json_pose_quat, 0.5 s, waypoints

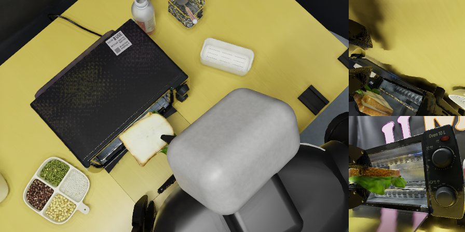R 229 47 121, 77 63 -2, -7 6 -100, 23. L 100 163 38, 75 -52 -42, 57 17 81, 35. Camera 92 85 1173, 17 -8 -98, -44 -90 0
{"right": {"position": [0.229, 0.047, 0.121], "rotation": [0.646, -0.631, 0.333, -0.272], "gripper": 0.023}, "left": {"position": [0.100, 0.163, 0.038], "rotation": [0.523, 0.632, 0.557, 0.131], "gripper": 0.035}}

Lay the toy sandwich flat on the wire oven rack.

{"right": {"position": [0.252, 0.059, 0.115], "rotation": [0.643, -0.629, 0.340, -0.274], "gripper": 0.000}, "left": {"gripper": 0.033}}
